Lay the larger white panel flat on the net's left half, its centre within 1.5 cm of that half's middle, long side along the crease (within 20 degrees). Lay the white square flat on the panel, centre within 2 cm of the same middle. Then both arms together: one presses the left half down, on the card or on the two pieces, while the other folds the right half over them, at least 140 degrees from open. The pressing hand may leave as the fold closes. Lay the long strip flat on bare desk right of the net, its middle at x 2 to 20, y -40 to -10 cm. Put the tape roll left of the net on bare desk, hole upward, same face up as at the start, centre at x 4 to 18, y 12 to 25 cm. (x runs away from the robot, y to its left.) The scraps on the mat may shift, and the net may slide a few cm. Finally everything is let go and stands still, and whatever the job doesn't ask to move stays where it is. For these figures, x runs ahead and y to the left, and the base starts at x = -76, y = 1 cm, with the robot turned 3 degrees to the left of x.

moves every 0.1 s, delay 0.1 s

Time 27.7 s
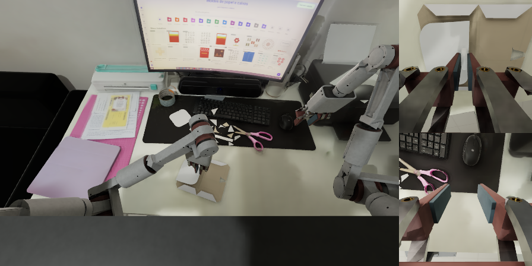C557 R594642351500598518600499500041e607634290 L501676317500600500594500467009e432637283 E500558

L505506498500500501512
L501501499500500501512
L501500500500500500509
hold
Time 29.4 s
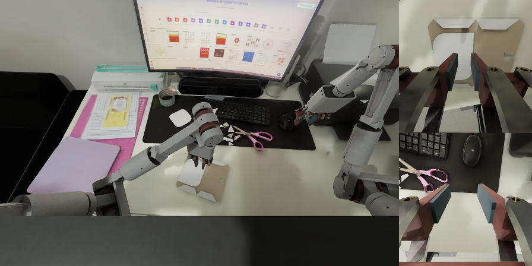C557 R594642351500598518600499500041e607634290 L501667325500600500594500466020e435631290 E500558

L481495560
L481495560
L481497560e482472536
L481500559e481469536
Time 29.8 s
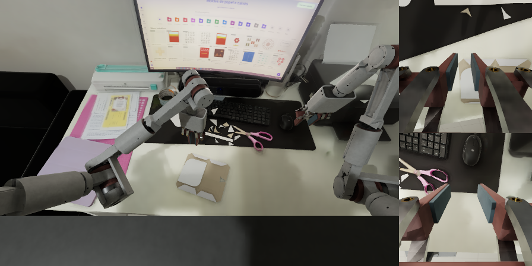C557 R594642351500598518600500500041e607634290 L493666350500600500594500467020e430622302 E500558

L482502549501510501500
L487504536500521500500
L489505529500525500500
L490506528500526501500
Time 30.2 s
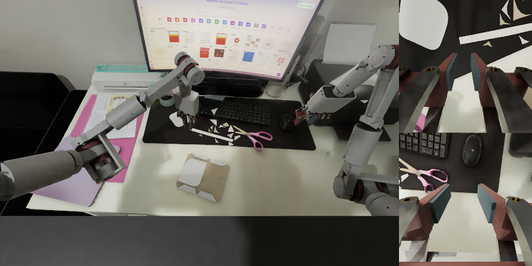C557 R594642351500598518600499500041e607634290 L488668367501600499582499443020e424612313 E500558

L491507525500523501506e491479516
L492507523501521500506e492482513
L493505516501515500500
L496503510500509501500
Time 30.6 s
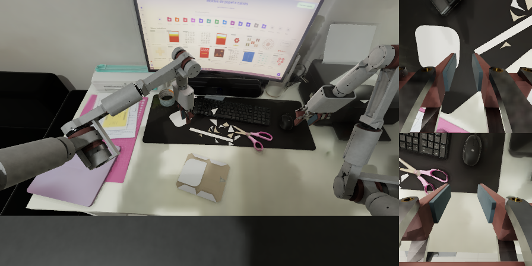C557 R594642351500598518600500500041e607634290 L485671375500600500561500420025e421606318 E500558

L498502505500505500500
hold
hold
hold
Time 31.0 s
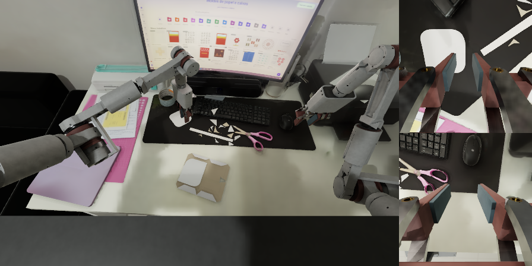C557 R594642351500598518600500500041e607634290 L484671377500600500557500418025e420604319 E500558

hold
L501509500
L501518500
L501520500499500501500
L502521500
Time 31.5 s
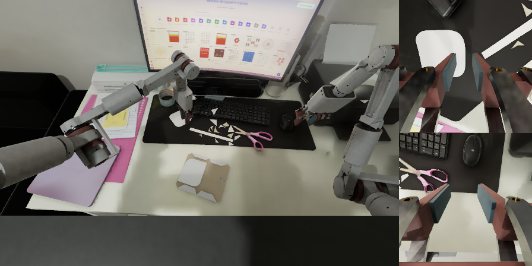C557 R594642351500598518600500500041e607634290 L484677377500600499557500418025e421605318 E500558

L502511499500500501484
L500503499500500500484
L500500500500500500489
hold
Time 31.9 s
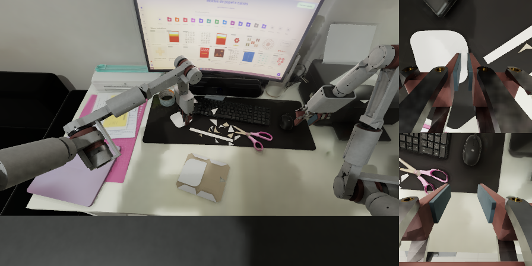C557 R594642351500598518600499500041e607634290 L485680377499600500557500418009e422606318 E500558

hold
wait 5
L498491503
L496482506
L493468510
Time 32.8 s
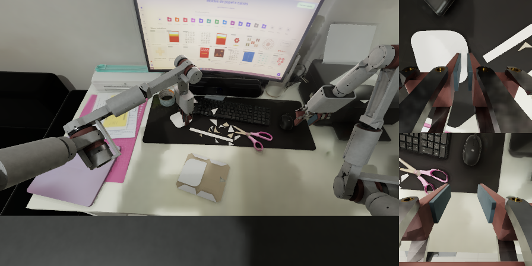C557 R594642351500598518600499500041e607634290 L484678377499600499557500418009e422605318 E500558

L491458512
L493455497
L495455480
L498465461500498499500
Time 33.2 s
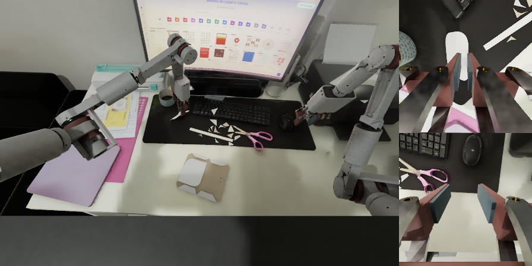C557 R594642351500598518600499500041e607634290 L481659376498600499557500418009e419602320 E500558

L500475448500496499500
L502489440500487500500
L502497438501478500500
L503501437500476499500
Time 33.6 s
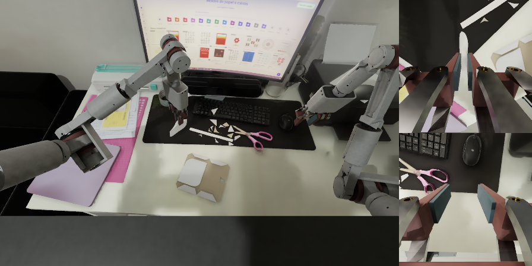C557 R594642351500598518600499500041e607634290 L480652355499600500570501429009e417611315 E500558

L504503437500476498500
L504503443500478499500e517535463
L503503450500482499500e518529465
L503502466499488499500
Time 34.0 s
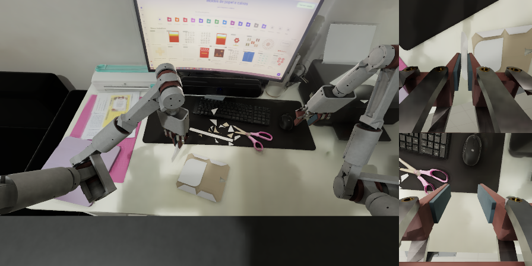C557 R594642351500598518600499500041e607634290 L481653329499600501592501461009e422626301 E500558

L502501477499493500500
L501500490500496500500
L501500497
hold
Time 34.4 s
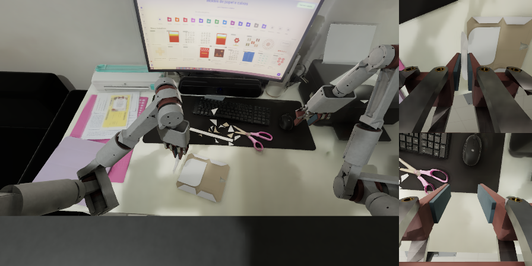C557 R594642351500598518600499500041e607634290 L482653323499600500594500467009e425630295 E500558

hold
hold
L504508498
L507517496
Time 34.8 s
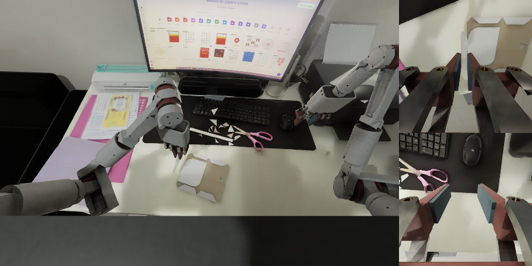C557 R594642351500598518600499500041e607634290 L482653323500600500595500467009e425631295 E500558

L514523493
L520525491
L521524490
L521524491
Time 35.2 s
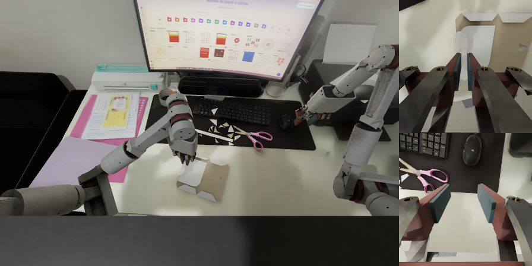C557 R594642351500598518600499500041e607634290 L490664320500600500595500467009e426633290 E500558

L518523492
L516521493e510507485
L516518494e513506484
L517516492
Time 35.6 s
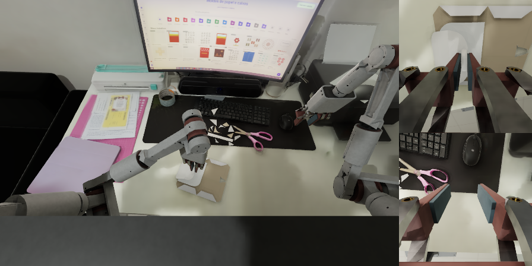C557 R594642351500598518600499500041e607634290 L498673317500600500595500468009e429636286 E500558

L513513494
L510512495
L505506498500501500513
L501501499500501500513e504501495
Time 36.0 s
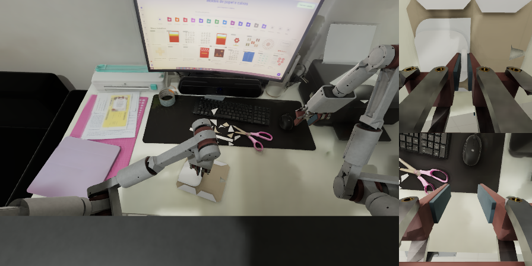C557 R594642351500598518600499500041e607634290 L502678315500600500594500467012e431637283 E500558

L500500500500500500509e504502495
hold
hold
hold
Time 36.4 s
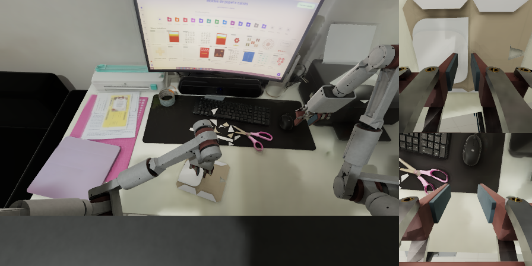C557 R594642351500598518600499500041e607634289 L502678315500600500594500467020e432637282 E500558

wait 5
R495502497499497500500 L500491500
R491504494499494500500 L500483500
R481509486499489499500 L496484502498500493494
R473514479498485499500 L491489504495500487494
R464519473497481499500 L484498507493499482489
